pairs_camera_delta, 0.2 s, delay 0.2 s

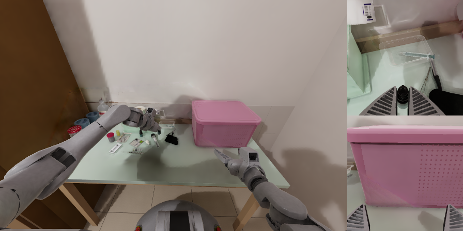R 284 187 629, 1 -18 98, 100 0 -1, 118. L -108 97 852, 23 27 93, 95 17 -28, 17. Base. Camera 597, 0 -86 -50

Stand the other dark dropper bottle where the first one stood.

R: rotation rx=+0.1 ry=+0.1 rz=-0.1 | L: position x=-42 y=-6 z=+2 rotation rx=+0.1 ry=-2.3 rz=-1.5 grip=-7 | base forward=+0 left=+0 turn_left=+0.0
